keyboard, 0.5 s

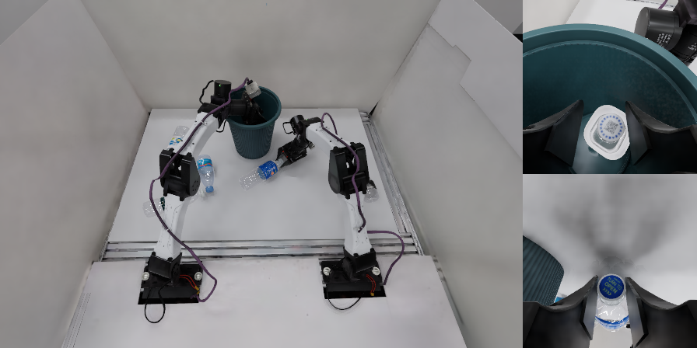R 93 825 562, -28 96 8, 56 23 -80, 29. L 8 649 666, 92 28 28, 29 -1 -96, 52. Camera 854, 0 86 52, 100 -1 0

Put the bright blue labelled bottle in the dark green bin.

R> d6 r59 w30 i15 q12 x7 L> a58 r68 w23 i3 q9
